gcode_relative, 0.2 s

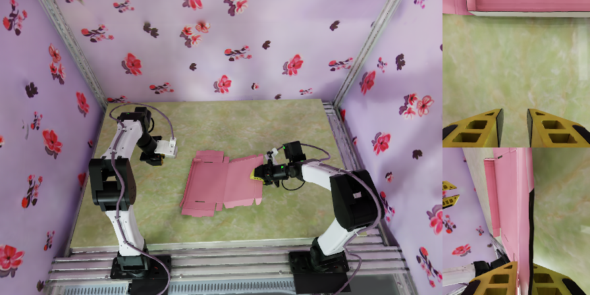R 297 -99 93, 9 87 -49, -18 -47 -86, 2. L 372 256 115, -1 -27 -96, -99 12 -2, 21. Camera -150 43 986, 55 -2 -84, -3 -100 1

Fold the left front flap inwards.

T1 G91 G1 X5.2 Y0.1 Z10.7 A0.3 B6.9 C0.0 S0.0
T2 G91 G1 X-0.2 Y0.7 Z0.3 A0.2 B0.0 C0.1 S22.0
